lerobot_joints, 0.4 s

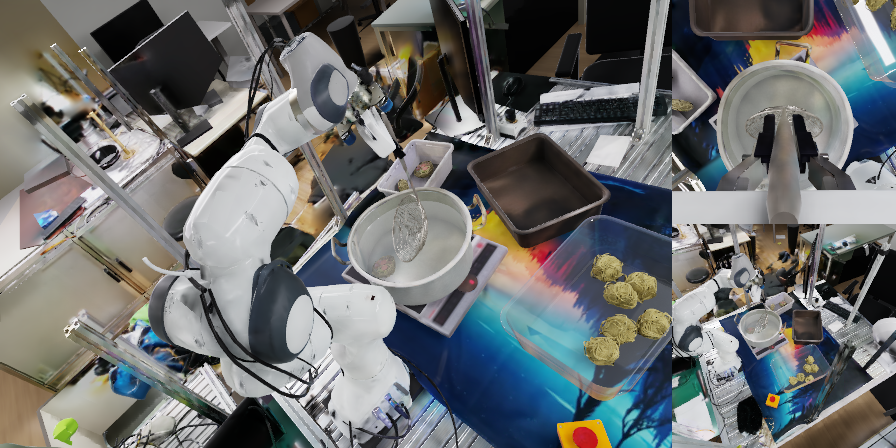R joints 37 -44 -8 -141 -23 107 -69, 360 107 441, 29 -17 -94, -52 -86 0, 12. Camera -93 -518 1006, 26 70 -66, 69 -62 -38
{"j1.pos": 37.0, "j2.pos": -44.1, "j3.pos": -8.1, "j4.pos": -140.8, "j5.pos": -23.4, "j6.pos": 106.5, "j7.pos": -69.0, "grip.pos": 15}

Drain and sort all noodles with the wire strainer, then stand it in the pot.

{"j1.pos": 36.7, "j2.pos": -44.5, "j3.pos": -9.1, "j4.pos": -148.2, "j5.pos": -24.8, "j6.pos": 113.5, "j7.pos": -66.8, "grip.pos": 0}
